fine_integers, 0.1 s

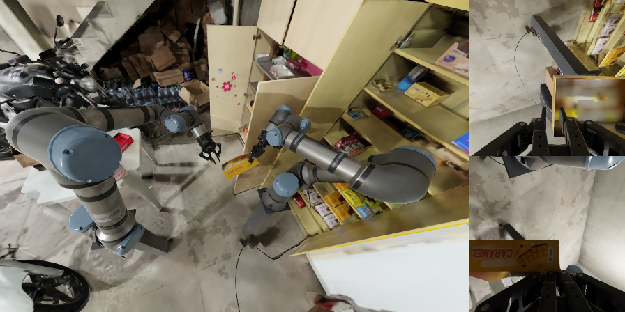R 150 -277 436, -49 61 -62, -74 8 66, 2. L 209 -107 376, -62 -41 -67, 22 -91 35, 24. Camera -274 -24 1078, 57 -21 -79, -21 -97 11
15041,-27682,43621,16131,-22676,-13419,244,20916,-10682,37555,25401,1175,-9792,2379

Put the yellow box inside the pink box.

15047,-27671,43614,16137,-22674,-13422,1,20018,-11422,38079,25319,1030,-9887,2415
